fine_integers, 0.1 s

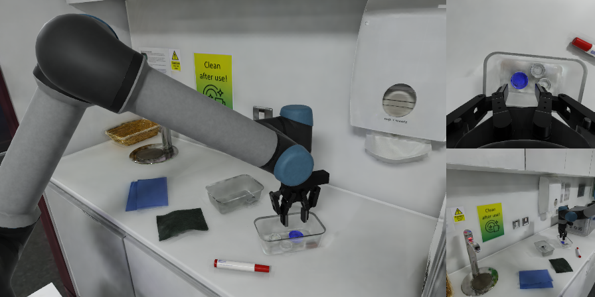R 643 -238 67, -4 -8 -100, -85 52 0, 47. Camera 45 -556 573, 66 63 -41, 68 -73 -3
64252,-23771,6721,14975,-26729,730,4686

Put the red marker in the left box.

63365,-23373,10992,16455,-25992,762,4682
